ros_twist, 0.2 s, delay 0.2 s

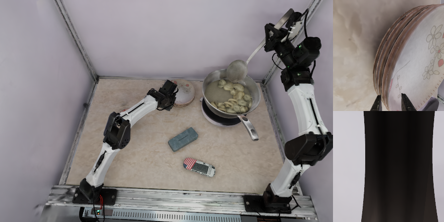R 573 -328 520, 88 41 24, 43 -90 -7, 8. L 519 55 75, 53 -24 -81, 75 -33 58, 20. Camera -127 42 965, 54 4 -84, 5 -100 -1

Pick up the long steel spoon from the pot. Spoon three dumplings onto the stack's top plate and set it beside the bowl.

right_twist: {linear: {x: 0.000, y: 0.000, z: 0.000}, angular: {x: 0.00, y: 0.00, z: 0.00}}
right_gripper: {position: 0.000}
left_twist: {linear: {x: 0.000, y: 0.000, z: 0.004}, angular: {x: 0.00, y: 0.00, z: 0.00}}
left_gripper: {position: 0.020}
